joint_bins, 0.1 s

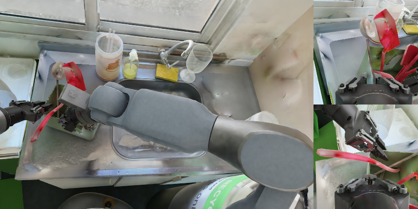R joints -110 -91 91 100 115 -26 -14, 321 263 116, -4 53 -85, 100 6 0, 4. L joints 154 -30 -125 -140 -114 39 -15, 363 320 117, 68 -24 -70, -13 -97 20, 17. Camera 128 53 834, 46 -10 -88, 26 -94 24

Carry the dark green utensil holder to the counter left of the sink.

127 128 128 128 128 129 129 0 129 128 130 128 131 126 130 0
